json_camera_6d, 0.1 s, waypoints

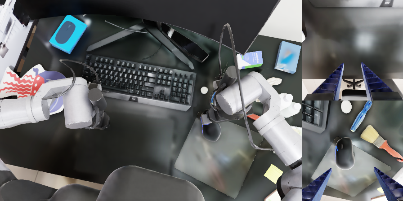R 246 68 1043, 0 25 97, 98 -19 5, 102. L -190 85 1025, 1 25 97, 99 15 -5, 45. Camera 1121, 0 -25 -97
{"right": {"position": [0.246, 0.068, 1.043], "rotation": [-0.198, -0.948, 0.250, 0.980, -0.192, 0.048], "gripper": 0.102}, "left": {"position": [-0.190, 0.085, 1.025], "rotation": [0.161, -0.957, 0.242, 0.987, 0.154, -0.046], "gripper": 0.045}}

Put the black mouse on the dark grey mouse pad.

{"right": {"position": [0.232, 0.073, 1.041], "rotation": [-0.101, -0.963, 0.251, 0.995, -0.099, 0.023], "gripper": 0.103}, "left": {"position": [-0.191, 0.085, 1.026], "rotation": [0.148, -0.957, 0.249, 0.989, 0.141, -0.044], "gripper": 0.045}}
